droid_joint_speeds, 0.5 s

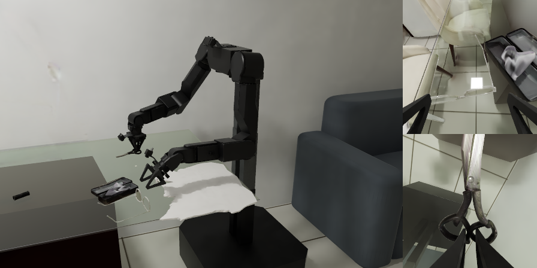R joints -25 26 38 -79 -36 -9 85, 536 -224 39, 1 0 -100, 32 -95 0, 12. L joints 7 -9 0 85 0 -1 -35, 613 273 90, 83 9 -55, 1 -99 -15, 99. Torso joints 20. Base. Camera 923 1632 805, -36 -87 -34, -92 38 0

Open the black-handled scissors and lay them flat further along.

[-0.03, -0.04, 0.18, 0.01, -0.07, -0.22, -0.08, 1.00, 0.00, 0.00, 0.00, 0.00, 0.00, 0.00, 0.00, 0.01, 0.000, 0.000, 0.000, 0.000]
